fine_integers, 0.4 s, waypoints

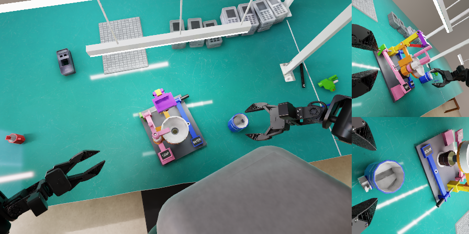R 303 -265 65, 21 66 -72, 96 -26 5, 89. L 275 301 151, 37 -89 -28, -85 -20 -48, 36. Camera 168 51 861, 27 -6 -96, -21 -98 0
30304,-26517,6489,-20322,-15958,-8624,8881,27539,30093,15130,14764,-16866,15955,3552

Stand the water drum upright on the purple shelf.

31427,-26715,6801,-18925,-18457,-6822,8830,27527,30082,15131,14775,-16844,15965,3658
